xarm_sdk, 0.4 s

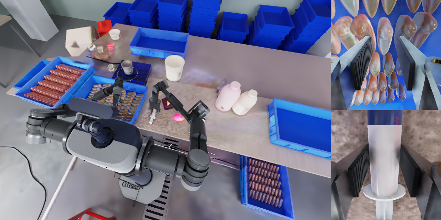R 463 -30 19, -1 9 -100, -1 -100 -9, 32. L 395 287 95, -8 33 -94, -100 -5 7, 29. Camera -135 -289 1122, 50 13 -85, 26 -96 1
right.set_servo_cartesian([463.0, -30.1, 18.8, -174.7, 0.4, -0.6])
right.set_gripper_position(363)
left.set_servo_cartesian([394.8, 287.3, 94.9, 175.7, 19.7, -88.6])
left.set_gripper_position(334)

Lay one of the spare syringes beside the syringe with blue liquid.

right.set_servo_cartesian([462.1, -29.8, 16.6, -174.8, 0.4, -0.5])
right.set_gripper_position(593)
left.set_servo_cartesian([394.8, 287.3, 94.9, 175.8, 19.7, -88.5])
left.set_gripper_position(329)
